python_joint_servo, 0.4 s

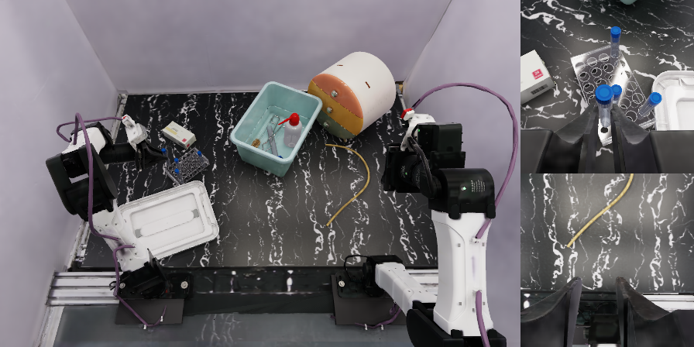R joints 1 55 85 -80 0 2, 178 -297 314, 66 1 -75, 1 -100 0, 32. L joints 25 116 82 -67 73 100, 378 316 115, 35 -89 -29, -93 -37 2, 11. Camera -179 -1 949, 50 1 -86, 0 -100 -1
right.servo_j([0.026, 0.952, 1.488, -1.399, -0.005, 0.027])
right.gripper.move(0.032)
left.servo_j([0.440, 2.029, 1.436, -1.177, 1.265, 1.747])
left.gripper.move(0.011)

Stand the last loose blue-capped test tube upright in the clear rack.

right.gripper.move(0.033)
left.servo_j([0.457, 2.026, 1.380, -1.117, 1.331, 1.755])
left.gripper.move(0.000)
